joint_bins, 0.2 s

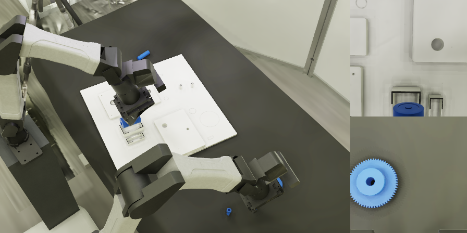R joints -16 110 72 -22 0 0, 406 -368 28, 48 -14 -87, -28 -96 0, 13. L joints -34 102 76 -49 -6 -22, 285 56 71, 26 -6 -96, -21 -98 1, 29. Camera -62 -598 1098, 37 45 -81, 78 -63 0

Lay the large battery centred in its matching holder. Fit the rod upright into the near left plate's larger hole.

128 128 128 128 128 128 0 128 128 128 128 127 128 0
